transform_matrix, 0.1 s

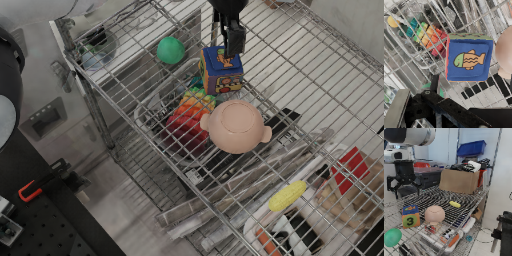R 747 114 148, 0 0 -100, -49 -87 0, 88. Camera 342 -249 852, 29 33 -90, 75 -66 0
matrix: 0.870 -0.494 -0.002 0.747 -0.494 -0.870 0.000 0.114 -0.002 0.000 -1.000 0.148; gripper: 0.088

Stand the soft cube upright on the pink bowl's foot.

matrix: 0.851 -0.526 -0.001 0.754 -0.526 -0.851 0.003 0.116 -0.002 -0.002 -1.000 0.142
